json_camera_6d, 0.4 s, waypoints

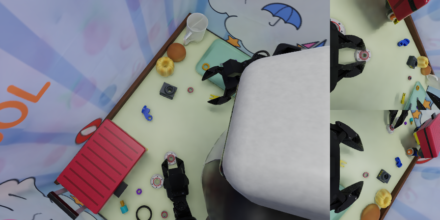R 165 -78 805, -64 29 72, -21 -96 20, 92. L 29 214 810, -10 -46 88, 99 -16 3, 33. Camera 871, 0 -21 -98
{"right": {"position": [0.165, -0.078, 0.805], "rotation": [-0.743, 0.022, -0.669, -0.208, -0.958, 0.200], "gripper": 0.092}, "left": {"position": [0.029, 0.214, 0.810], "rotation": [-0.131, -0.871, -0.473, 0.986, -0.164, 0.028], "gripper": 0.033}}

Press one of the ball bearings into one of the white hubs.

{"right": {"position": [0.165, -0.078, 0.805], "rotation": [-0.744, 0.022, -0.668, -0.208, -0.958, 0.200], "gripper": 0.092}, "left": {"position": [0.028, 0.212, 0.806], "rotation": [-0.119, -0.871, -0.476, 0.988, -0.152, 0.030], "gripper": 0.013}}
